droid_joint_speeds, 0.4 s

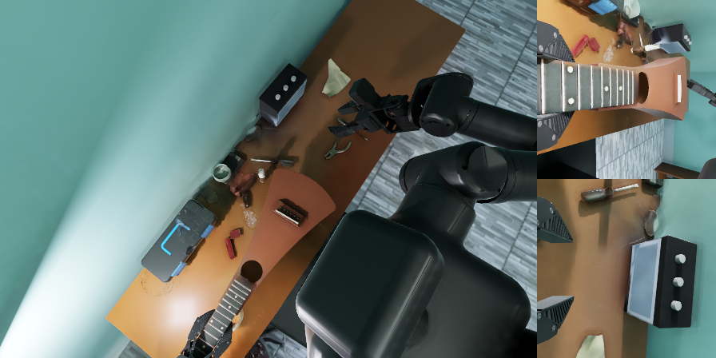R joints 75 -30 -50 -146 -58 46 -1, 209 -424 149, 52 4 -85, 5 -100 -1, 65. L joints 52 85 0 -97 36 -41 -49, 195 254 161, -2 -87 -49, -100 3 0, 51. Camera 192 13 1041, 11 -18 -98, -85 -53 0

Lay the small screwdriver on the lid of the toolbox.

[-0.13, -0.08, 0.22, 0.19, 0.07, -0.01, -0.07, 0.47, -0.17, -0.11, -0.08, 0.22, 0.07, -0.10, -0.27, 0.91]
